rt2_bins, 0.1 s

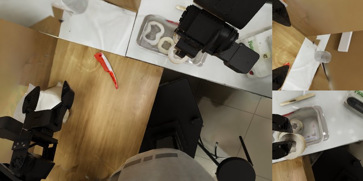R 325 -213 129, 0 0 -100, -61 79 0, 18. L 367 221 197, 79 -13 -60, -17 -99 -1, 92. Camera 281 -103 700, -6 15 -99, -35 -93 -12

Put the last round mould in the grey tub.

0 128 125 128 129 128 132 255 128 128 128 128 128 128 0
